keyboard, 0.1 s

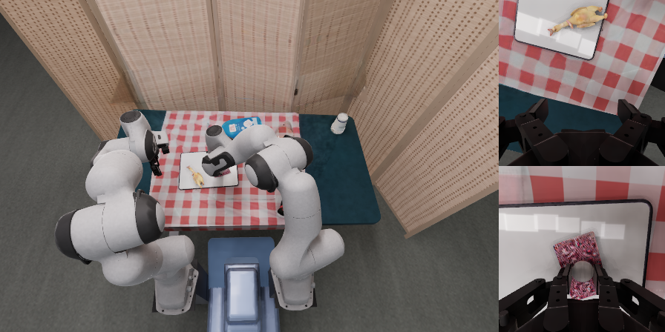R -137 1222 700, 0 100 0, 5 0 -100, 27. L -395 1029 607, 0 100 0, 33 0 -95, 85. Camera 1251, 1 86 51, 100 -1 0

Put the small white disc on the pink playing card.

R> z25
